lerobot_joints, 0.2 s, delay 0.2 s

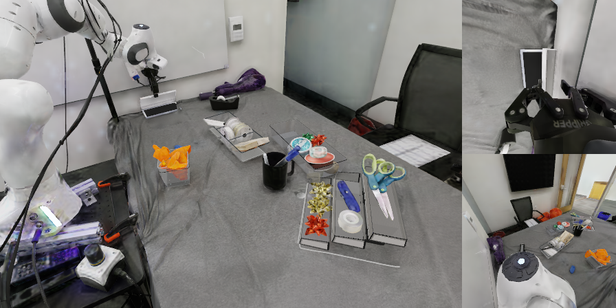R joints 64 52 -14 -79 32 141 34, 452 652 107, 1 30 -95, 3 95 30, 50. Camera 246 -732 618, 33 75 -57, 89 -44 -7
{"j1.pos": 64.1, "j2.pos": 52.3, "j3.pos": -14.0, "j4.pos": -79.0, "j5.pos": 32.4, "j6.pos": 141.3, "j7.pos": 33.5, "grip.pos": 60}

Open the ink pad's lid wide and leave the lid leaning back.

{"j1.pos": 52.2, "j2.pos": 42.1, "j3.pos": -0.2, "j4.pos": -96.7, "j5.pos": 50.1, "j6.pos": 156.3, "j7.pos": 7.1, "grip.pos": 59}
